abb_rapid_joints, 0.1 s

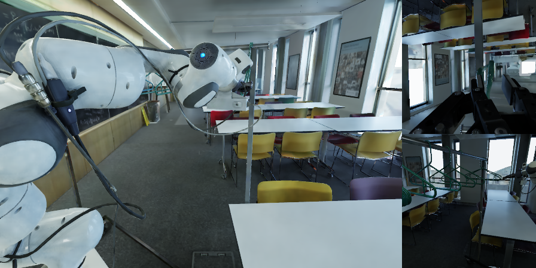R joints 55 -29 -57 -116 20 165 -46, 663 -116 668, 91 26 -32, -27 96 1, 30. Camera -21 -535 731, 70 65 -29, 67 -74 -3
MoveAbsJ [55.2,-29.3,-57.2,-115.6,20.0,165.3,-46.3], vmax, fine, tool0;
g_MoveTo 30.0;

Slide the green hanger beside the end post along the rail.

MoveAbsJ [55.9,-28.4,-58.3,-113.7,19.8,162.8,-46.8], vmax, fine, tool0;
g_MoveTo 30.3;
